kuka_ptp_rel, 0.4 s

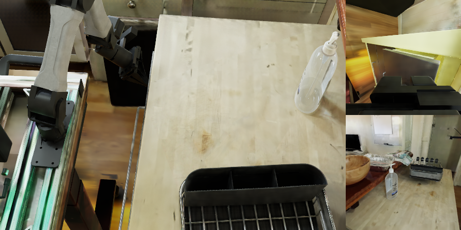R joints 77 142 60 6 46 -19, 200 289 -111, 73 1 -68, 68 1 73, 0. Camera 357 -538 1001, -5 54 -84, 100 9 0

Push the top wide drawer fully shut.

PTP_REL {A1 -3.24, A2 2.43, A3 0.75, A4 6.04, A5 0.80, A6 -5.20}
